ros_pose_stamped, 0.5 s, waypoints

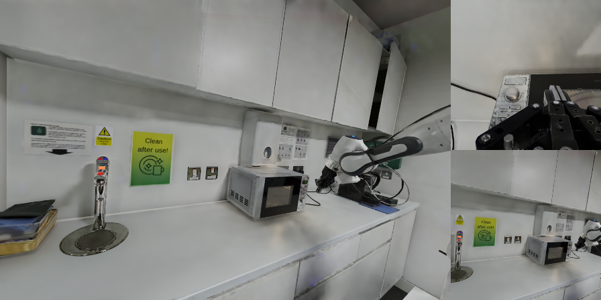R 529 -43 208, 42 -13 -90, 15 99 -8, 0. Camera -23 909 462, 86 -51 -9, -50 -86 11
pose: {position: {x: 0.5287, y: -0.0426, z: 0.2079}, orientation: {x: 0.064, y: 0.972, z: -0.053, w: 0.218}}
gripper: {position: 0.0000}

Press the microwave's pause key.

pose: {position: {x: 0.5960, y: -0.0985, z: 0.2006}, orientation: {x: 0.080, y: 0.943, z: -0.039, w: 0.320}}
